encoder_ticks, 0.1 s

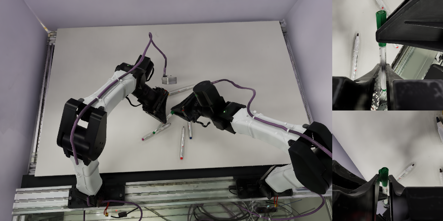R joints 39 94 50 -3 -5 85, 295 0 92, 48 51 -72, -50 -52 -70, 14. L joints -25 116 84 -58 46 12, 259 50 94, -30 -66 -69, -49 -51 71, 9. Camera -9 60 884, 36 -2 -93, -5 -100 1
2494,3113,2620,2018,1991,3013,14,1759,3363,3009,1388,2572,2186,9

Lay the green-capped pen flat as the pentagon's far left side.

2514,3113,2620,2007,1922,3014,0,1760,3361,3023,1468,2589,2184,0
